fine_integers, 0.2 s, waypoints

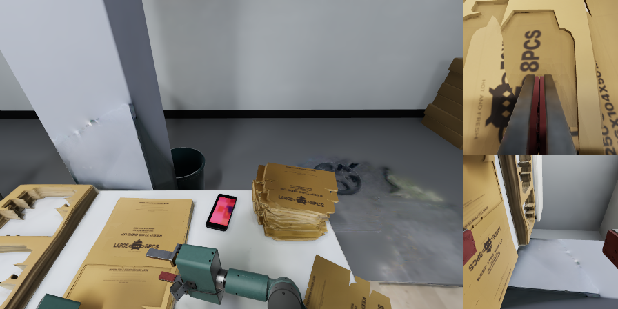R 464 164 182, 24 96 -10, 3 10 99, 85. L 342 299 55, 3 -75 -66, -100 -4 -1, 0. Base. Camera 204 -1 682, 81 0 -58, 0 -100 0
46373,16392,18232,2806,22043,19892,8546,34231,29945,5481,17541,-16915,8013,0,0,0,0

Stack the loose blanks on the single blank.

44859,16380,17349,2302,22078,19981,8598,34250,29959,5462,17539,-16916,8013,0,-6,2,3
